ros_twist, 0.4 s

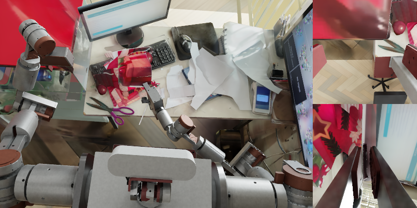R 481 59 105, 84 47 -27, 23 14 96, 9. L 476 425 246, 2 0 -100, 0 -100 0, 84. Camera -1 -4 1236, 33 1 -94, 6 -100 2

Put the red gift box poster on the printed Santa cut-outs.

right_twist: {linear: {x: -0.009, y: 0.081, z: -0.108}, angular: {x: -0.25, y: 0.47, z: 0.04}}
right_gripper: {position: 0.000}
left_twist: {linear: {x: 0.000, y: 0.000, z: 0.000}, angular: {x: 0.00, y: 0.00, z: 0.00}}
left_gripper: {position: 0.084}
